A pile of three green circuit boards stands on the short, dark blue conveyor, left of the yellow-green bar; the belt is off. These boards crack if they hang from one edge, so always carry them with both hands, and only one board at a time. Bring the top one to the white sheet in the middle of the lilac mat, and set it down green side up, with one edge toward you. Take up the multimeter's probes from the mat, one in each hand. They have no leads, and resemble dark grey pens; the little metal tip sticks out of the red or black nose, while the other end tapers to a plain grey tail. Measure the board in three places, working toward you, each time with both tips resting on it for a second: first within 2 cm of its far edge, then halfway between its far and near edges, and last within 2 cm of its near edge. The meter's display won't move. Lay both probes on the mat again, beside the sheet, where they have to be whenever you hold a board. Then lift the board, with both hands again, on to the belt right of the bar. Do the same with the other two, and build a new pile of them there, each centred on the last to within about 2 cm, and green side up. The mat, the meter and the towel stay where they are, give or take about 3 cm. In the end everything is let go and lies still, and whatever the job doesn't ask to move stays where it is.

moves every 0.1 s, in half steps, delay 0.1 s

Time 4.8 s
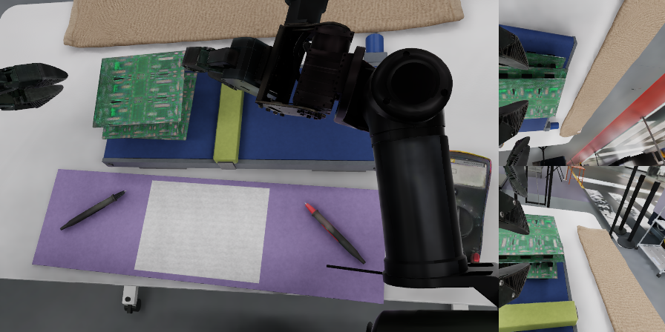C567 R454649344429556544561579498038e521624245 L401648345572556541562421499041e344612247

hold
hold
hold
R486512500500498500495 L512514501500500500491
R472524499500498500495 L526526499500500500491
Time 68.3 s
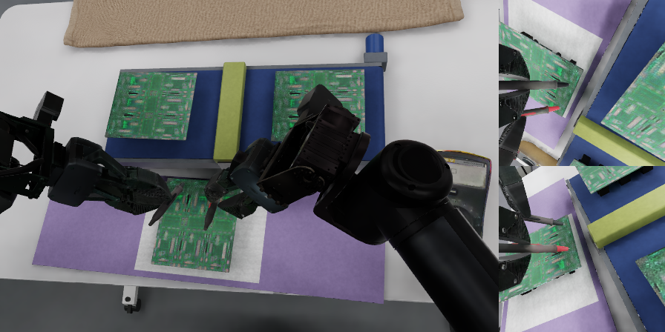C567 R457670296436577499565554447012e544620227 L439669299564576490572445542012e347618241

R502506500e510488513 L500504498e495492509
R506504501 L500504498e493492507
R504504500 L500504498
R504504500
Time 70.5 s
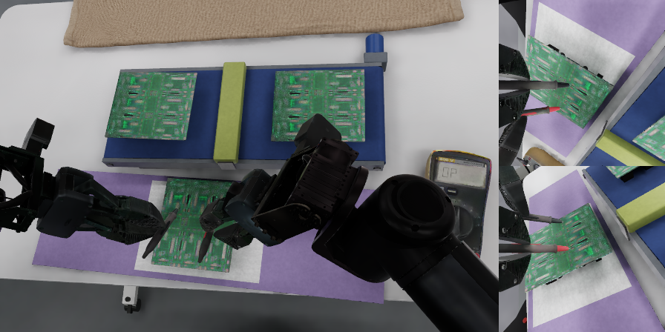C567 R456668285436577499565554446012e549618220 L437668287563577490573446543012e339614233

R491498477 L500498482
R492496485 L501496490
R493498489 L501498494
R493500491 L502502496
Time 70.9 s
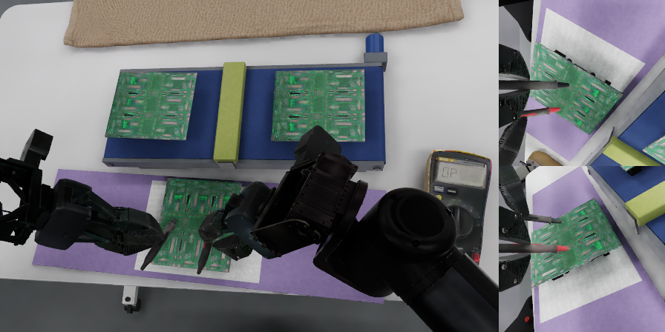C567 R455669281436577499565553446012e551617218 L437669284563577489573446543012e338614231

R493498493 L502500496
R493496495 L502498498
R494496497
R494496497 L504498500
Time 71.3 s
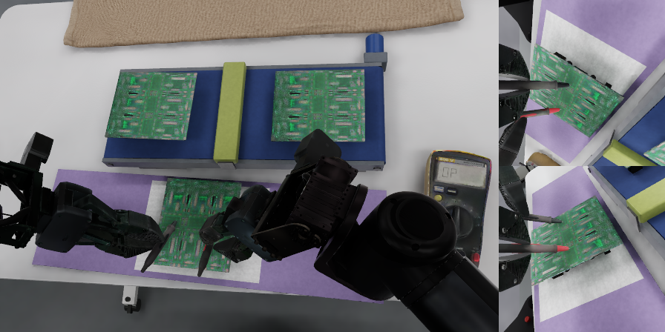C567 R455670281436577499565554446012e551617217 L437670283563577490573446543012e338614230

R494502497 L504502500
R494506499 L504508500
R494506499 L504506500
R496504500
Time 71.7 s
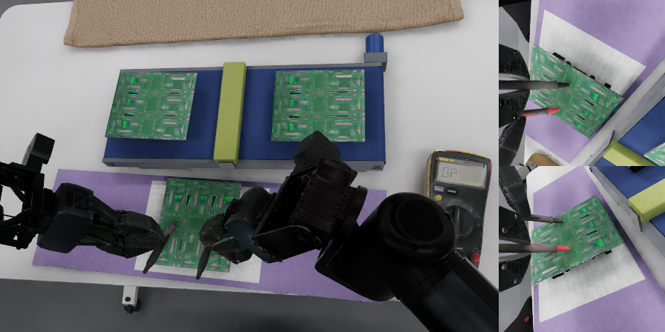C567 R455671280435576499565554447012e551617217 L437671283563577490572446543012e338614230

hold
hold
hold
hold
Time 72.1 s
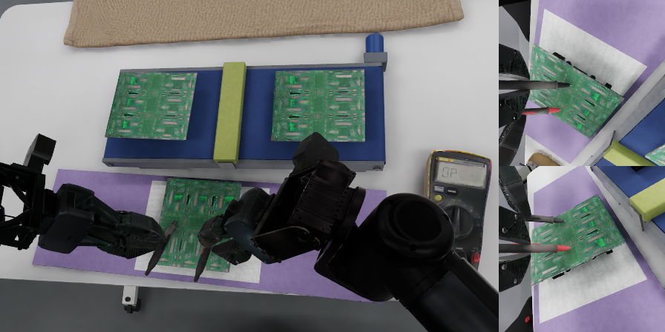C567 R454671280435576498565554447012e550618217 L437671283564576490572446543012e338614230

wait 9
R497486488492500499500 L496486486490500503500
R495472474484500498500 L495474472482500504500
R489472457490500501500 L497476456490502503500
R484478453 L496486452
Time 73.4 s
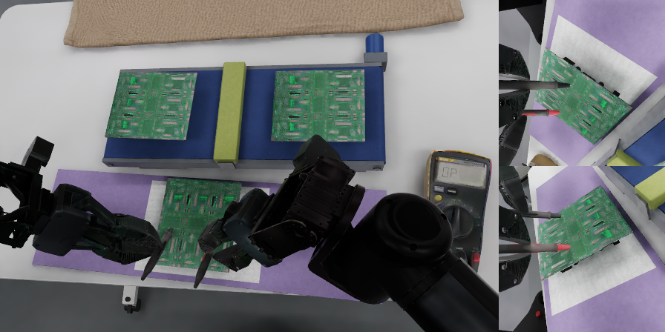C567 R455669277437577494566549442013e551617216 L436669279562577485573450548012e337613230

R488490451 L496494450
R489494461 L495498460
R490498469 L498500466
R491498475 L499502472
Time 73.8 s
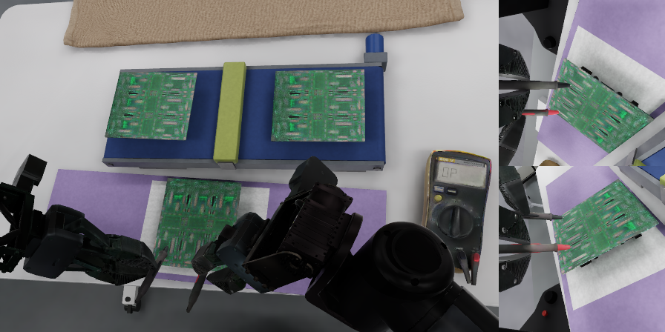C567 R453669269436577493565549442012e553616211 L435668272562577484573451547012e334610225

R491496479 L499500476
R492494487 L500498486
R493496491 L501500490
R493498493 L501502492
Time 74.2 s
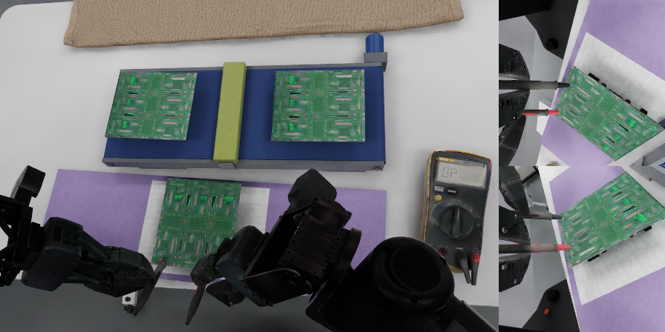C567 R453669265436577493565549442012e553616209 L435669268562577484573451547012e332609223

R493498495 L501502492
R494496497 L501500494
R494496497 L502500496
R494496499
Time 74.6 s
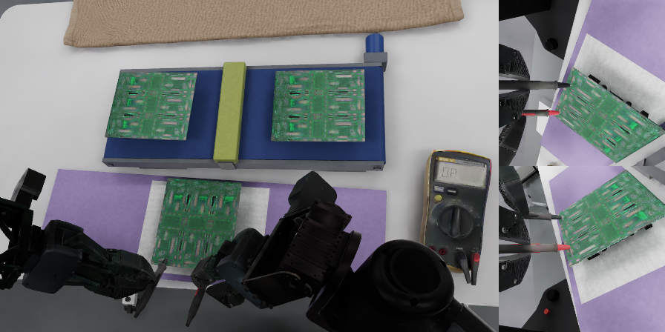C567 R453670265436577493565549442012e553616208 L434669268562577484573451547012e332609222

R494502497 L502506498
R494506497 L502510498
R494504497 L504508496
R496502498 L502504498
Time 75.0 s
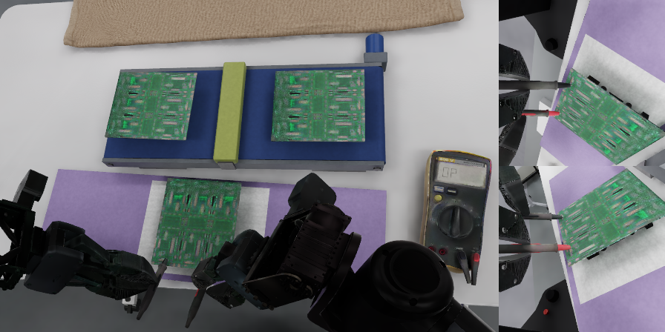C567 R453671265436577493565550443012e553616208 L435671267562577484573450547012e332609222

hold
hold
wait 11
R515482508509494493490 L485482510508506503490
R530464515517490488490 L472466521519512508490
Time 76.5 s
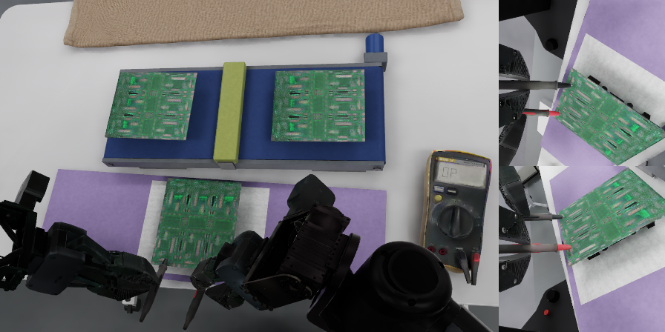C567 R453671264437577493566549443012e553616209 L434671267562577484574451546012e332609223

R537472524524486483490 L469474532529518511490
R539496526528484481490 L471492532532520512490
R539506524528482481490 L471504532530520513490
R539508522528482481490 L473504531531520510490
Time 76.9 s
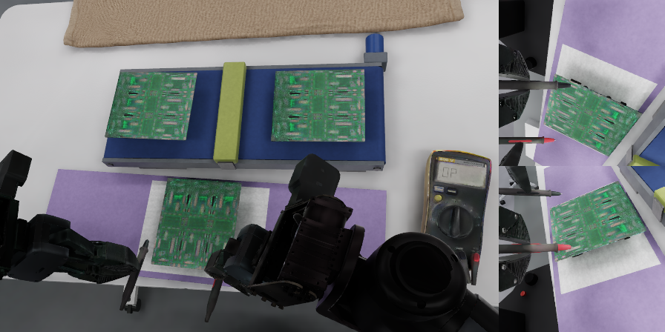C567 R461669269447585501577548458012e557612211 L427670274552585493583452528012e329605225

R539508524528482481490 L473504531531520510490
R537508522526482481490 L473504529529522511490
R537508524526484481490 L475502529529522511490
R537506522526484481490 L473504531530520513490
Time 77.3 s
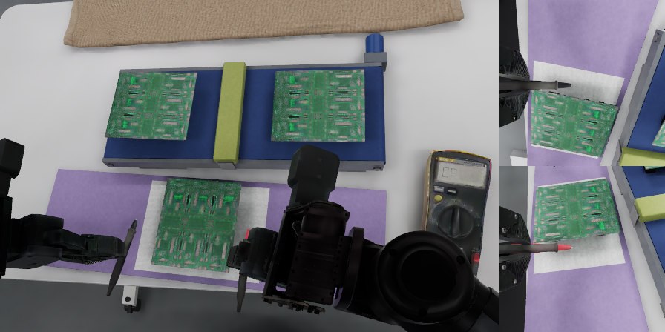C567 R469672274460591513588542477012e560609212 L420672281543590506590457505012e328602227

R537508520526482481490 L473504529532520512490
R537508522528482481490 L475504527531522510490
R539508520528482481490 L474506521528522513490
R536510516526482481490 L474508521528520513490
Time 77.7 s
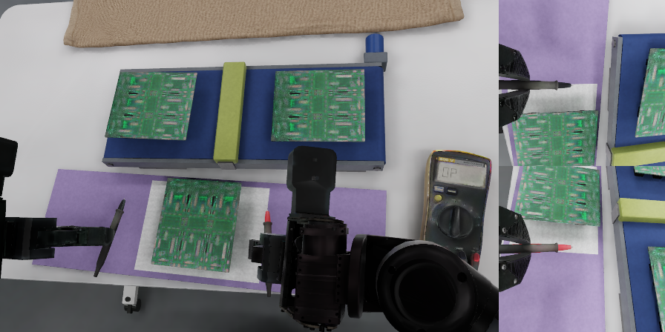C567 R478674280471591528595531496012e563605212 L412674289535591522593468483012e326599227

R536512514524484481490 L477508523527522511490
R536510514524484481490 L474510519528522513490
R532518512524482481490 L476518517528520513490
R525526509522482481490 L483524510525520511490
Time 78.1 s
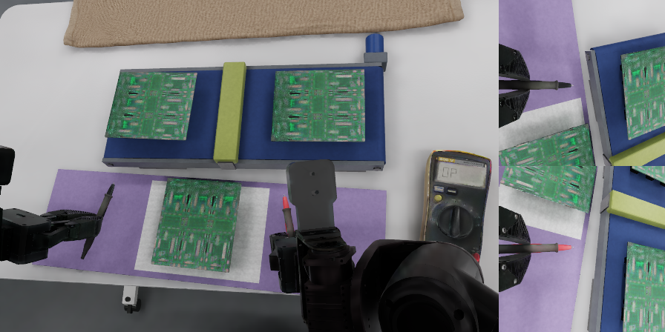C567 R486676285480588543598516512012e565602210 L405677297529588538592484465012e324596225

R512520497513490488490 L496518496513514507490
R503522492507494493490 L504522485506510503490
R500524496509492495490 L507524491508508503490
R499528494507494495490 L506528485506508503490
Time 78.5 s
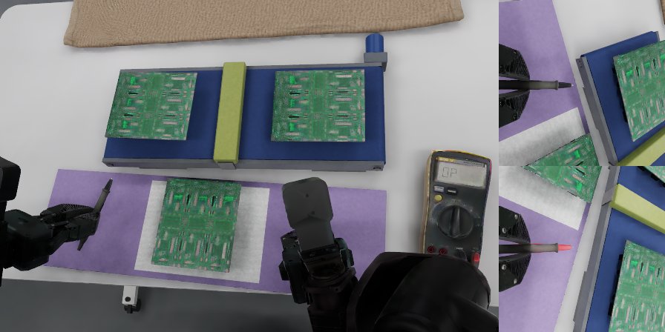C567 R490681287485584552598505520012e565601208 L403681299527584547590496456012e323595223

R497524492504496496490 L509524487504508502490
R495518495504496496490 L507520489504506502490
R496512496504496498490 L507516489
R495514495 L507518487500504498490
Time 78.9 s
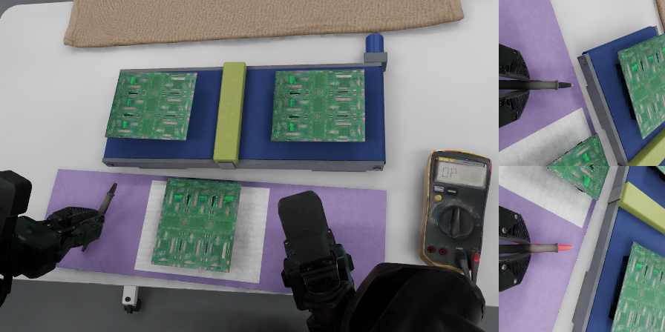C567 R490685287487582555597500523012e564603206 L402685299527582551588501452012e324596221

R495516495 L507516489
R495518493500498500490 L505518489
R495512493500498500522 L505514489496502500523e507512491
R495508491498500500522 L505508487496502500523e505510493
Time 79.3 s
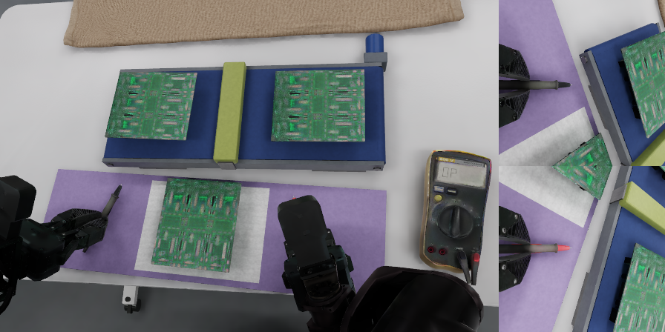C567 R490687287487581557597499524013e564604206 L403687299528581551587501451013e324597221

R495502493498500500519 L507502491498500498519
R496500496498500502508 L507498493500500498508
R496500496 L507498493
R496500496 L507500493
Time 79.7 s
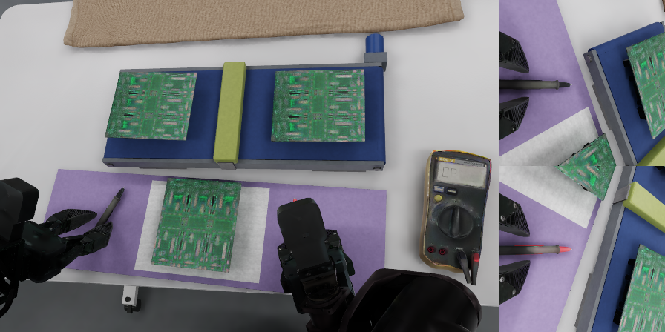C567 R490688287486582556597500524033e564604205 L403688298527582551587501451033e325599220

L505500495
L504500496
hold
hold
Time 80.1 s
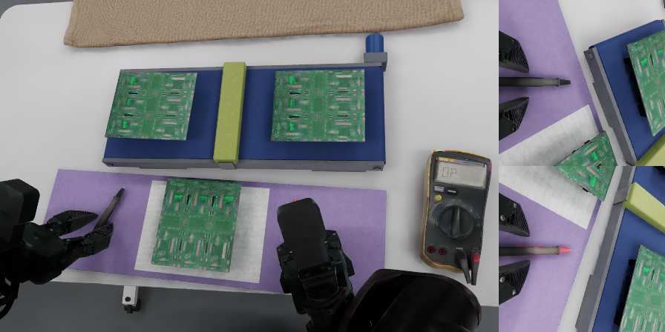C567 R490688286486582556597500524033e564604205 L403688298528582550587501451033e325598220

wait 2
R500480500 L500480500
R500460500 L500460500
R491448507497504512500 L508450503494496487500
R479446512495508529500 L520450502487492475500
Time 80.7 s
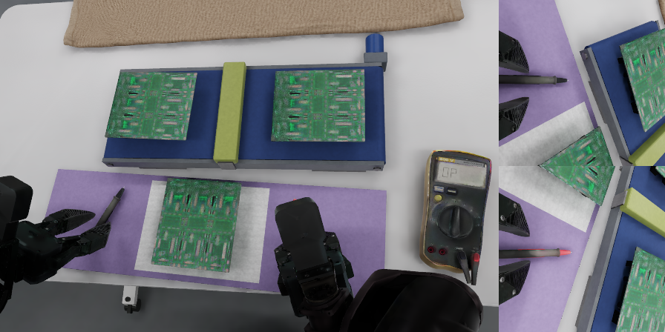C567 R489683285484583554597503523033e565602206 L404683297530582549588497452033e323596220

R478460517496510533500 L521464504485490472500
R481476508494512531500 L523476505484490470500
R479490507492512533500 L518492502483488472500
R481498508492512533500 L519498504483488472500
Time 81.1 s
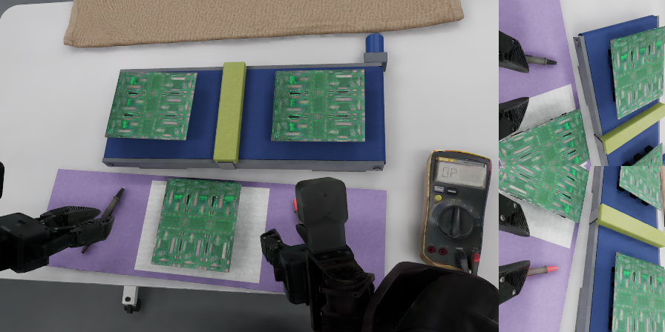C567 R482676287468579552595528516033e568597205 L411676297545579542587472459033e321592221

R483504506492512533500 L520502502482490470500
R481502506492512533500 L521504504482488470500
R481504506492512531500 L521504504483488472500e512528484
R479502507492512533500 L522502501484488470500
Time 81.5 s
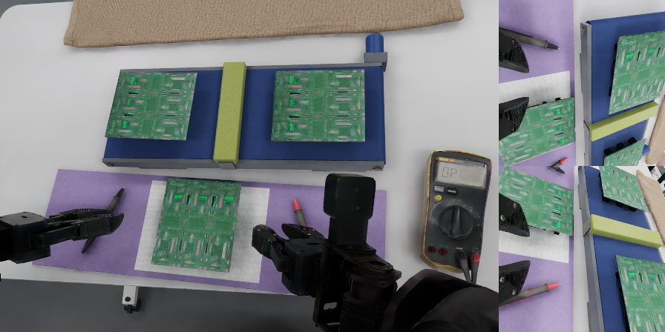C567 R477675288453572551586551506033e568596203 L416675296559572536581449470033e322594219

R488502503494508521500 L510502503490492483500
R493504505496508517500e490516485 L506506501490494487500
R485498508496508521500e486520486 L514500502490494481500
R484502504494508521500 L514502500490492481500
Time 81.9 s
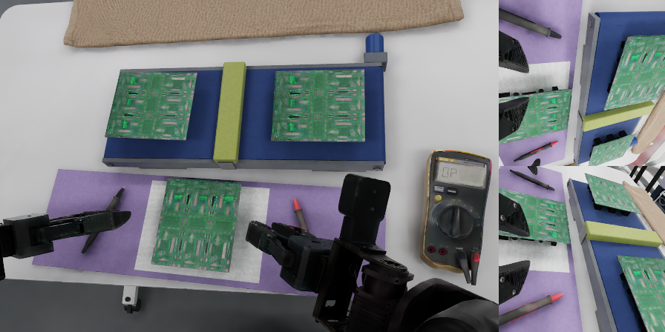C567 R474675289444565551576565499033e567598200 L420675297568565533573435479033e324598217

R493500505497504510500 L506504501493496491500
R495500505497504510505 L506504499493496491500
R489498505496506517505 L512502501492494485500
R489502505496508519500 L514502500490494483500
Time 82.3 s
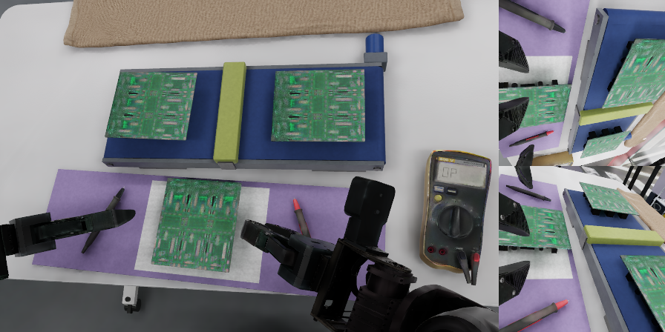C567 R471675289439561551568573494035e565600199 L422675296573560532567427486033e326601217

R489502505496506517500 L512504501490494487500
R494502503497504508500 L504502504495496495500
hold
hold
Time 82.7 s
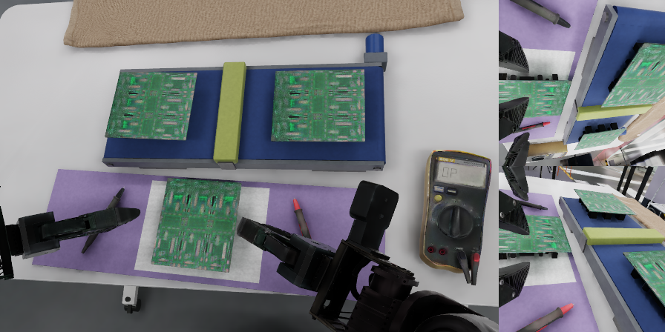C567 R469675290436556552561579490037e564602198 L424675296576556532561421491033e327603216

hold
R485512506502500500490 L514514498500500500494
R471522507502500500490 L528524497500500500494
R466522506500500502493 L534524494500500498495
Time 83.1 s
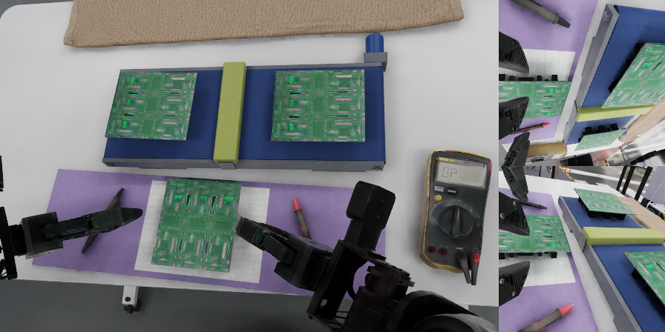C567 R468677290436556552561578491033e562604198 L426676296576556532561422491031e328604216

R479514507 L522516499
R485512506 L518514500
R485512506 L516512500
R484510504 L516512498
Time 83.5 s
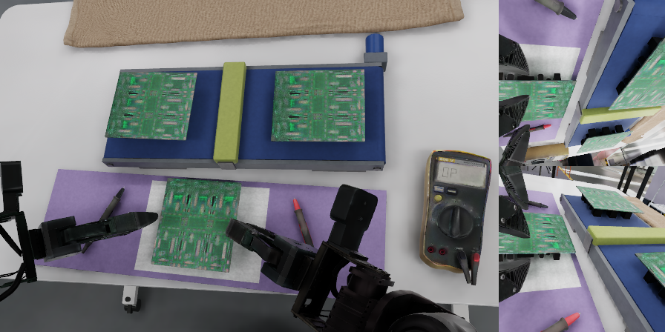C567 R463680291435556552561579491029e558609198 L430680296577556532561421491028e332609216

R489510505 L512510499
R491510505 L510510499
R488510503 L510510499
R488508503 L512510499
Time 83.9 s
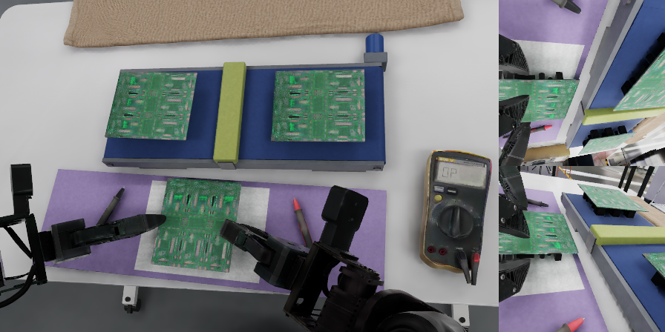C567 R461682291435556552561579491029e556612198 L433682295577555532561421491028e334611216

R492506503 L508508499
R498502504500500498471 L502504500500500502472
R500500502500500498471 L498502502500500502472
R498498502500500500480 L500500502500500500481
